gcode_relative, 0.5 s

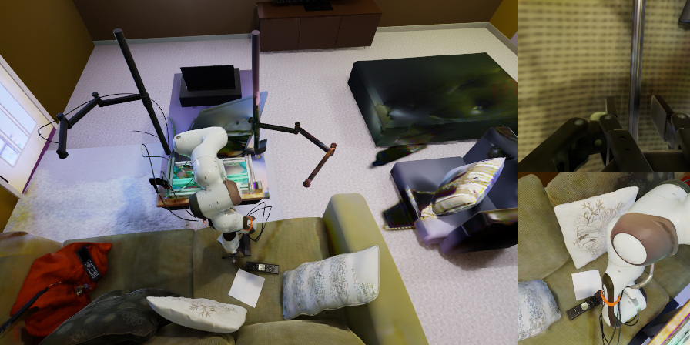R 339 98 9, 0 0 -100, 100 0 0, 35. Camera 905 190 1648, -58 5 -81, 9 100 0

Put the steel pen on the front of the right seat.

G91 G1 X-1.3 Y2.3 Z0.1 A0.0 B-0.1 C-2.0 S34.3
